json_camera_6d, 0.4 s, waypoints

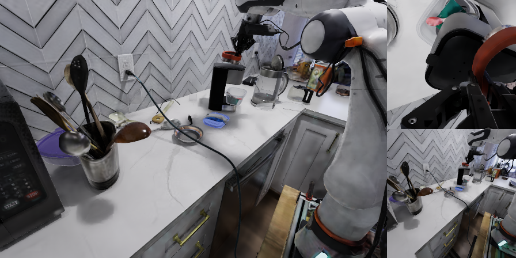R 231 -384 972, -16 65 74, -95 10 -29, 12. Camera 476, 7 -85 -52
{"arm": {"position": [0.231, -0.384, 0.972], "rotation": [0.265, 0.756, -0.598, -0.950, 0.100, -0.295], "gripper": 0.012}}

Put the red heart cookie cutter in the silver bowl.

{"arm": {"position": [0.149, -0.280, 0.884], "rotation": [0.221, 0.748, -0.625, -0.965, 0.073, -0.253], "gripper": 0.000}}
